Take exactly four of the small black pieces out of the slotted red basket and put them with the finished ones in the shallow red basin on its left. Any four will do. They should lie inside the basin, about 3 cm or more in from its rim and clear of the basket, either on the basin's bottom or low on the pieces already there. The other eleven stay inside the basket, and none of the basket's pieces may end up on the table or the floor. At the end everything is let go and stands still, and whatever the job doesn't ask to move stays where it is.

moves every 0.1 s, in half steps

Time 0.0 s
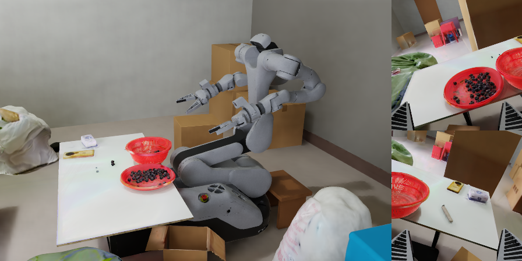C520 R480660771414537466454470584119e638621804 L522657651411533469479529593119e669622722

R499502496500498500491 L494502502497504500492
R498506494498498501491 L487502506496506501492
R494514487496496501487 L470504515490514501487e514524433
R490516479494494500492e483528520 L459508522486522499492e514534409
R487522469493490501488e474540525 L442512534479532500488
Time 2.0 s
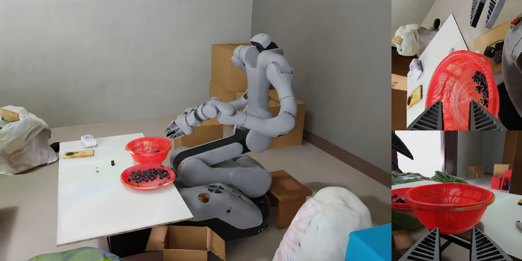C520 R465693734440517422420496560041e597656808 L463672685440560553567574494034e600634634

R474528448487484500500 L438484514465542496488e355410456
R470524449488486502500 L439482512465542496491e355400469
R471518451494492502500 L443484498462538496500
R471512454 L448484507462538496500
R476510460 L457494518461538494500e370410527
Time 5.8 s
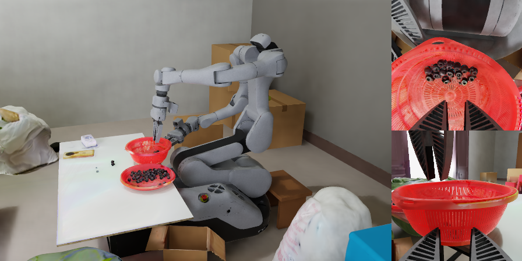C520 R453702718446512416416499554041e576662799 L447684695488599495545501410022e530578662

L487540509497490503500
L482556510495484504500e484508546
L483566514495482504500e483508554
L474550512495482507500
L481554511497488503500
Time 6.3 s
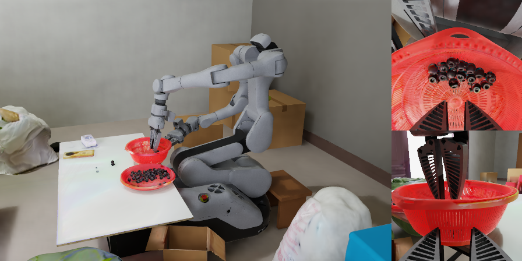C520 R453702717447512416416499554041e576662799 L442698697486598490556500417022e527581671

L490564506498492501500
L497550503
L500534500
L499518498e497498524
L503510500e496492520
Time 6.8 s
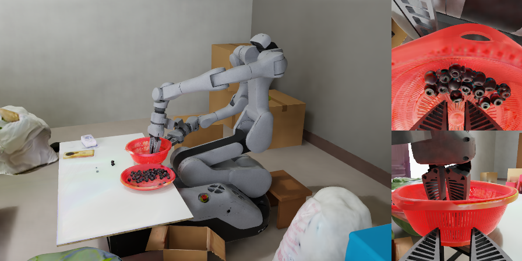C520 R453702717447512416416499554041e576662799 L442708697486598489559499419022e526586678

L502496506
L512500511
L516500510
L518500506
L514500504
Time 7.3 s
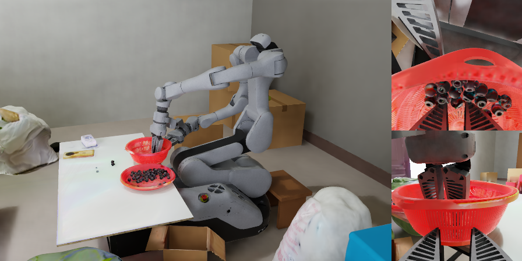C520 R453702717447512416416499554041e576662799 L444707700485598489558500419022e526584675

L508498501e498484504
L504498499499500498489e499486508
L500494500497502500489
L500498500498500501494
L500500500500500500494
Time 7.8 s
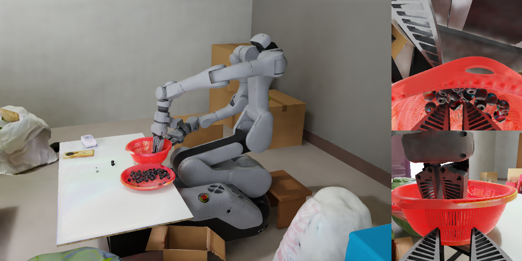C520 R453702717447512416416499554041e576662799 L446707701486598489558499419017e526582676

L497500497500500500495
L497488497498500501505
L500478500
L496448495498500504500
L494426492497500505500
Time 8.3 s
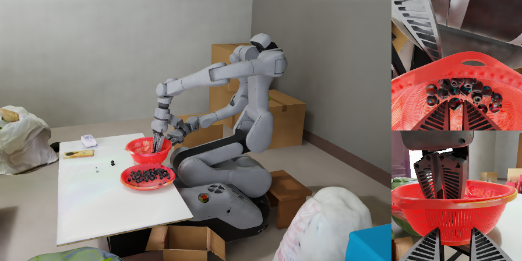C520 R453702717447512416416499554041e576662799 L446701700484598487558499418017e527578673

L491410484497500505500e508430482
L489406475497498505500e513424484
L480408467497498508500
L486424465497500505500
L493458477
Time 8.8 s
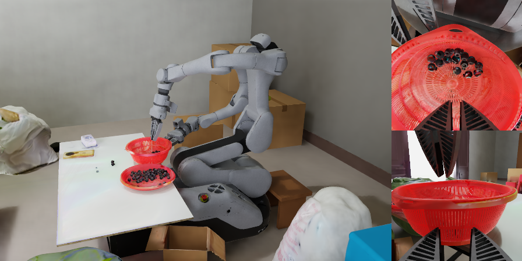C520 R453702717447512416416499554041e576662799 L443681694480597485558499419010e530565668

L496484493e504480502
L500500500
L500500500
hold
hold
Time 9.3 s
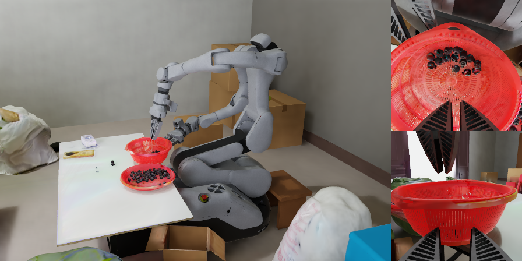C520 R453702717447512416416499554041e576662799 L443681694480597485558499418010e530563669

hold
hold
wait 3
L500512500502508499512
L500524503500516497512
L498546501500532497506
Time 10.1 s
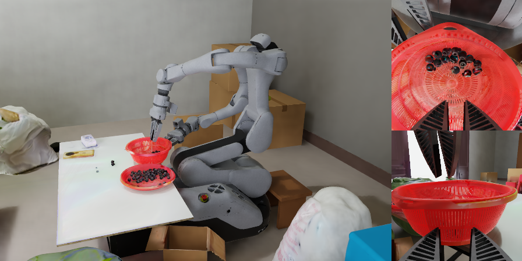C520 R453702717447512416416499554041e576662799 L443684694479597487551499414021e530564669

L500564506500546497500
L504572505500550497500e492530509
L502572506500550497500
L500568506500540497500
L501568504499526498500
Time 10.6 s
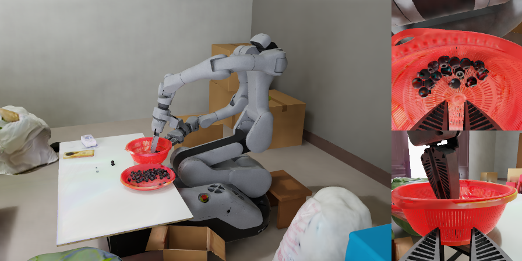C520 R453702717447512416416499554041e576662799 L441700696477597496514499401021e528572671

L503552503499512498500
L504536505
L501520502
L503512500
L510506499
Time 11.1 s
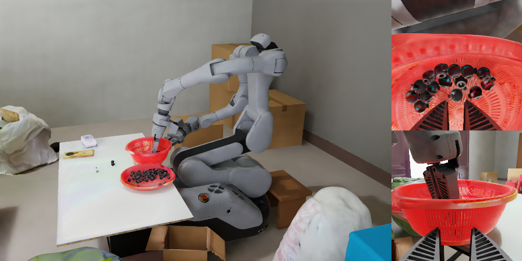C520 R453702717447512416416499554041e576662799 L442707697477597497511500401021e527576674

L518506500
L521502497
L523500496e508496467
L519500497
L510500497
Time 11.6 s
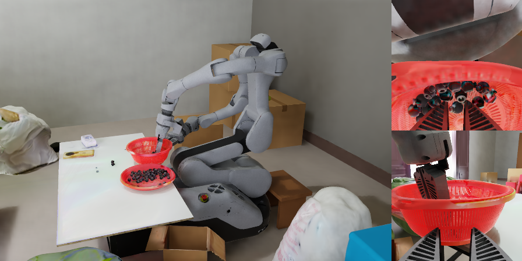C520 R453702717447512416416499554041e576662799 L447707697478597497511499401021e528575668

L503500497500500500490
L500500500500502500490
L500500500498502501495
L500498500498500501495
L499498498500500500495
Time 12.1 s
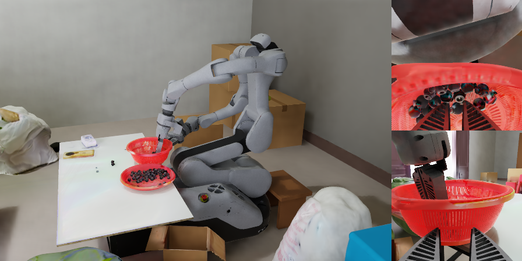C520 R453702717447512416416499554041e576662799 L447707696477597497511499401017e529574667

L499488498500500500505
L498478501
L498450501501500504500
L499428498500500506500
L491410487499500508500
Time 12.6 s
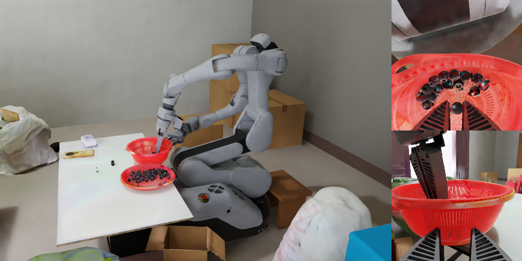C520 R453702717447512416416499554041e576662799 L447697696475597497510499400017e531568663

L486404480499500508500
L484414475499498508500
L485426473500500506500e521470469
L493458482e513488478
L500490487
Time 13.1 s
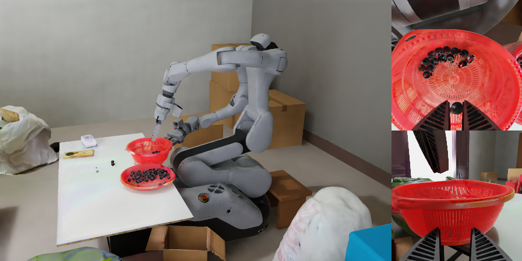C520 R453702717447512416416499554041e576662799 L444680692471596497510500400017e535560657

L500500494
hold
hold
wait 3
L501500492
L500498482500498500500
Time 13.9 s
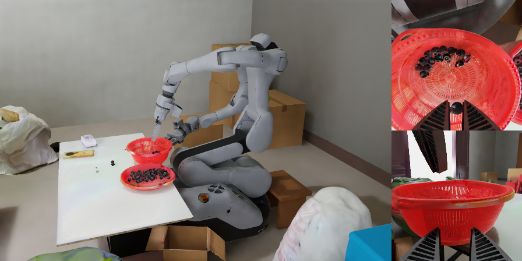C520 R453702717447512416416499554040e576662799 L444680690471595496510499401017e536560656

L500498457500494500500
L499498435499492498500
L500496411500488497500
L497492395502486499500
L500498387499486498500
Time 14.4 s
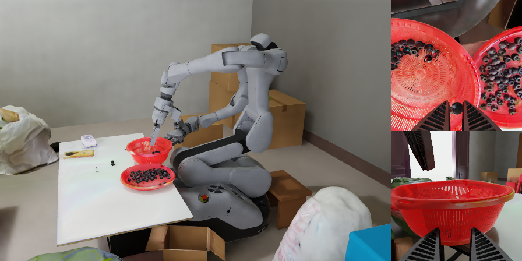C520 R453702717447512416416499554040e576662799 L444679671472596494519499402017e539560650

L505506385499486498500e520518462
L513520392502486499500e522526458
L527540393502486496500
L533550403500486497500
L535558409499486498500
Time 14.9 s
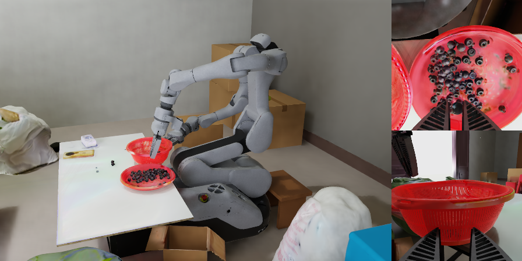C520 R453702717447512416416499554040e576662799 L448686644474596490530498405017e543565642

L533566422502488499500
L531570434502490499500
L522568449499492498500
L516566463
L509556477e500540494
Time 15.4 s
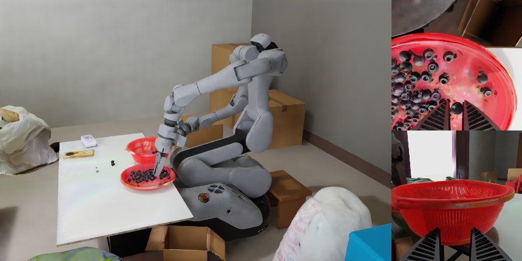C520 R453702717447512416416499554040e576662799 L453701630475596488536497407017e545573638

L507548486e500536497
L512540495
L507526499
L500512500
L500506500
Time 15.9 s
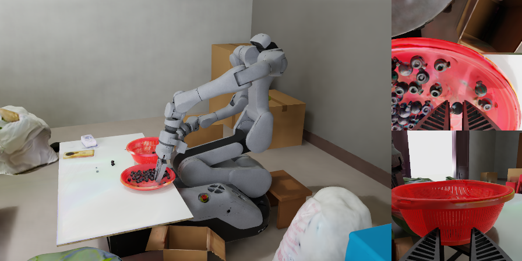C520 R453702717447512416416499554040e576662799 L454708628476596488536497407017e545577638

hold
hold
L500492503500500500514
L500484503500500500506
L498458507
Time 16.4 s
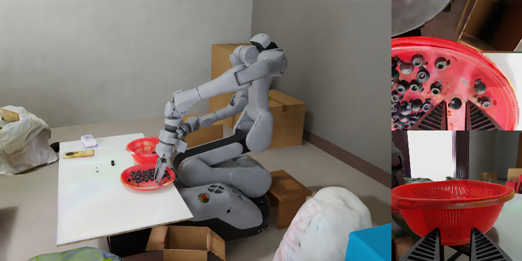C520 R453702717447512416416499554040e576662799 L454707628476596487536497407025e545577638

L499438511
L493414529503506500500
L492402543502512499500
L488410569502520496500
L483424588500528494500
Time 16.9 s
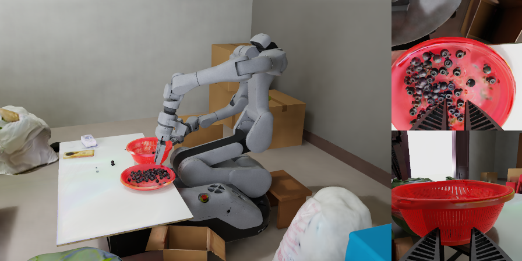C520 R453702717447512416416499554040e576662799 L454687639477597490526496403023e546566639

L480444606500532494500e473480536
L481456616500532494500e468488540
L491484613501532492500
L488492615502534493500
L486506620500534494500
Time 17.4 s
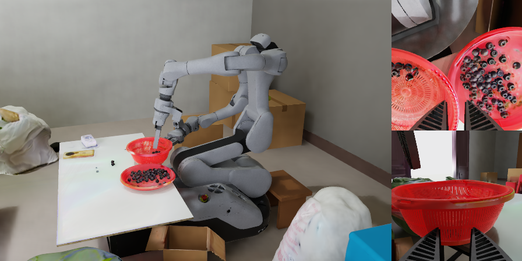C520 R453702717447512416416499554040e576662799 L450679664480598497500497400023e539563649

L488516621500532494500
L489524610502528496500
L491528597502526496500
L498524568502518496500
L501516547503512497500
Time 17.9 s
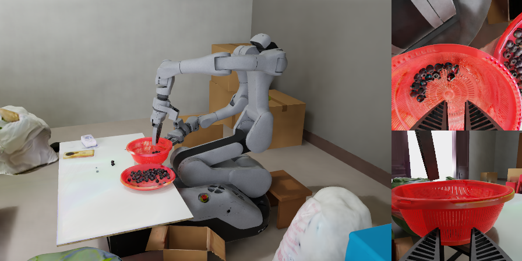C520 R453702717447512416416499554040e576662799 L447684689483599502477498403023e530566665

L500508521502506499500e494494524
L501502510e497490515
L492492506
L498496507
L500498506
